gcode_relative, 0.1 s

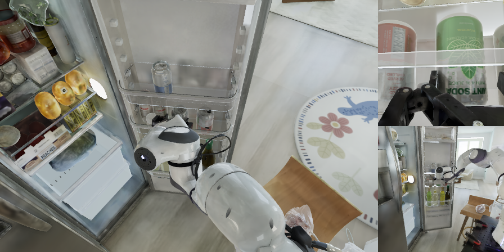R 821 -345 979, 56 -65 -51, 77 64 2, 79. Camera 299 -35 1710, 50 -35 -79, -58 -82 0

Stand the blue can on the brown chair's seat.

G91 G1 X-11.8 Y16.2 Z9.6 A0.2 B0.0 C0.1 S78.4
